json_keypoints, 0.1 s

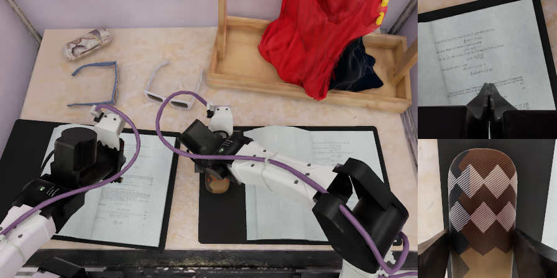R 301 -16 47, 53 2 -85, 1 -100 -2, 61. L 282 212 120, 70 -24 -67, -32 -95 0, 0. Camera 3 -17 841, 41 3 -91, 1 -100 -3
{"right": {"points": [237.9, -18.3, 148.9, 301.0, 24.5, 47.7, 301.4, -56.7, 46.2]}, "left": {"points": [197.8, 240.8, 200.0, 279.2, 202.7, 119.9, 285.6, 221.6, 119.8]}}

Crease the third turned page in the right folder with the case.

{"right": {"points": [234.4, -20.6, 135.2, 300.0, -2.5, 34.3, 299.5, -43.1, 34.9]}, "left": {"points": [200.5, 239.5, 202.8, 283.1, 201.9, 123.7, 289.3, 220.9, 123.6]}}
